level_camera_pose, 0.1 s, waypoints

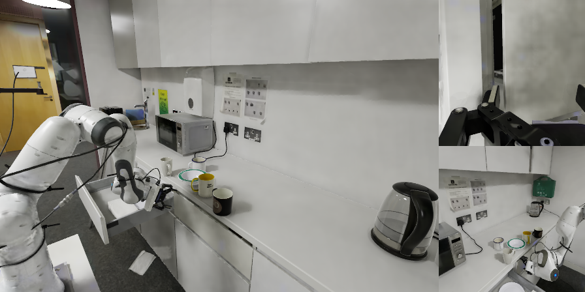R -239 673 1069, 81 47 37, -36 88 -32, 88. Camera 580, 1 31 95, 100 -2 0
R440668517581547537464588468088

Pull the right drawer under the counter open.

R442672521579548537463587466088
